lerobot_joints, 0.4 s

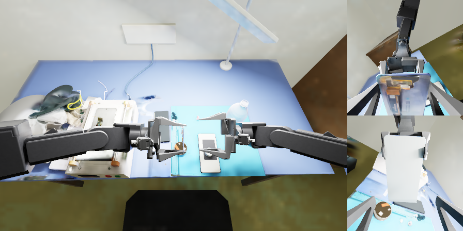R joints -34 47 80 -93 -3 12 -40, 412 -70 139, 3 100 -6, 86 0 51, 91. L joints 40 -43 -88 103 8 -9 29, 381 -1 187, -3 -100 -1, -86 3 -50, 69. Torso joints 62. Base. Camera 221 25 587, 50 -1 -86, -1 -100 0
{"right_j1.pos": -34.0, "right_j2.pos": 47.1, "right_j3.pos": 80.1, "right_j4.pos": -92.9, "right_j5.pos": -3.0, "right_j6.pos": 12.4, "right_j7.pos": -39.7, "right_grip.pos": 91, "left_j1.pos": 39.8, "left_j2.pos": -42.7, "left_j3.pos": -87.5, "left_j4.pos": 102.9, "left_j5.pos": 8.0, "left_j6.pos": -8.7, "left_j7.pos": 29.3, "left_grip.pos": 69, "t1.pos": 61.7, "forward.pos": 0.0, "left.pos": 0.0, "turn_left.pos": 0.0}

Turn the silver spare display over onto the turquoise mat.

{"right_j1.pos": -33.5, "right_j2.pos": 46.4, "right_j3.pos": 80.0, "right_j4.pos": -92.3, "right_j5.pos": -3.1, "right_j6.pos": 12.2, "right_j7.pos": -39.7, "right_grip.pos": 92, "left_j1.pos": 39.4, "left_j2.pos": -42.2, "left_j3.pos": -87.1, "left_j4.pos": 102.9, "left_j5.pos": 8.2, "left_j6.pos": -8.7, "left_j7.pos": 29.3, "left_grip.pos": 58, "t1.pos": 61.7, "forward.pos": 0.0, "left.pos": 0.0, "turn_left.pos": 0.0}
